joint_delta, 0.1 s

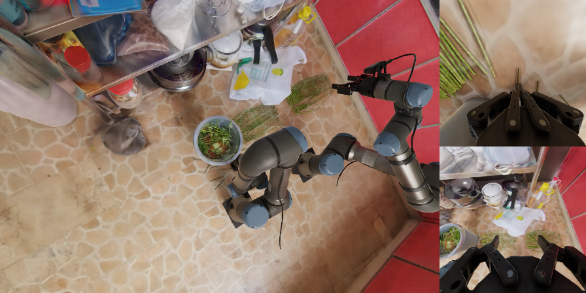R joints -73 -53 -111 -76 81 15, 374 -316 582, 51 0 -86, -2 -100 -1, 88. L joints -95 -132 -160 27 99 -247, 248 140 15, 9 16 -98, -88 48 0, 3. Camera 415 509 1404, -4 -25 -97, -47 -85 24

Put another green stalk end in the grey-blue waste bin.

L500504499498500501499
